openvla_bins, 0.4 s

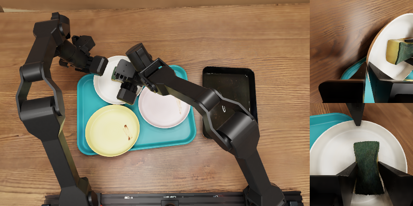R -107 -95 830, -57 -9 81, 35 -92 15, 37. L -218 -115 832, 37 30 88, 87 23 -44, 1. Camera 786, -2 -33 -94

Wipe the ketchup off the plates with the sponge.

120 149 124 129 135 171 92 128 128 127 128 128 128 0
